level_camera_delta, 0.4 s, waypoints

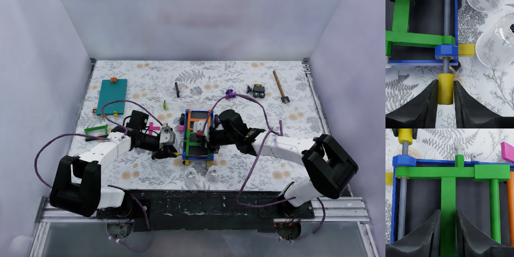R 17 842 423, -85 51 15, 6 -18 98, 14. L -77 852 387, 89 46 -5, -5 0 -100, 14. Camera 937, -1 86 50, 100 1 0

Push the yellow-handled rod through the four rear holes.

R498499499500499501486 L512500500500500499486
